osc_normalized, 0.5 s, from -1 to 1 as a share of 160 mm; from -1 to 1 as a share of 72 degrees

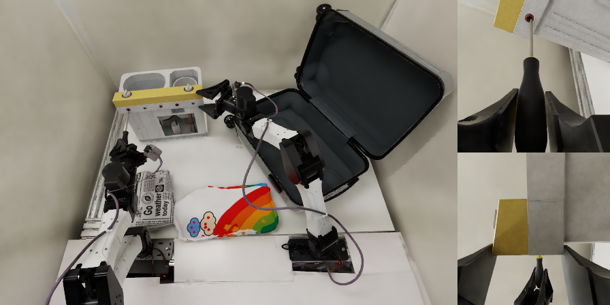R 501 107 251, 57 82 -3, -3 -2 -100, 70. L 312 370 229, 100 10 -1, 3 -44 -90, 27. Camera -174 -17 949, 53 2 -85, 1 -100 -2

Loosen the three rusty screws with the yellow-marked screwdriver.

[0.000, 0.000, 0.000, 0.000, 0.000, 0.000, 0.33, -0.006, 0.006, 0.019, 0.000, 0.000, 0.000, 1.00]
